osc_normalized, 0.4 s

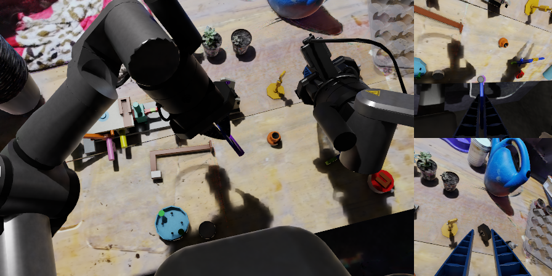R 472 -321 164, 76 -10 -64, 22 -89 41, 27. L 342 -84 219, -24 -38 -89, 36 -89 28, 5. Camera 144 -7 841, 30 -6 -95, -21 -98 0

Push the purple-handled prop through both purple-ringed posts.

[-0.128, 0.068, 0.133, 0.092, -0.507, -0.022, 0.44, 0.008, 0.007, 0.005, 0.005, -0.007, 0.004, 1.00]
